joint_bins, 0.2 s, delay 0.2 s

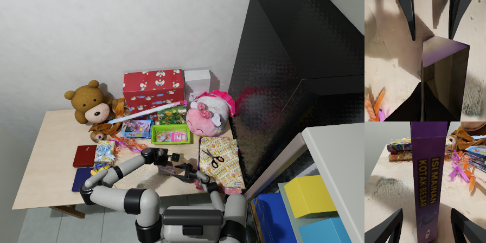R joints 29 14 -15 -111 -6 -10 -66, 346 85 67, 17 98 -5, 98 -17 0, 54. L joints -45 66 -60 -126 -5 34 -63, 371 142 139, -4 -21 -98, -98 19 0, 2. Camera -100 12 1296, 55 2 -83, 0 -100 -3

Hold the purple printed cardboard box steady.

127 126 126 130 126 128 129 155 128 128 128 128 128 128 128 1
